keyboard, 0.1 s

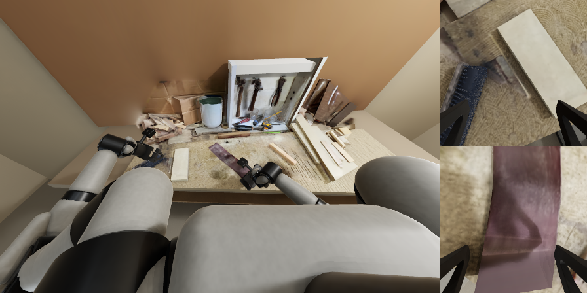R 157 613 352, -12 90 42, 73 -21 65, 89. L -346 490 423, 22 84 49, 91 1 -41, 89. Base. Camera 646, -1 72 70, 100 1 0

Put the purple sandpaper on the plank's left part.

R> f3 L> x1
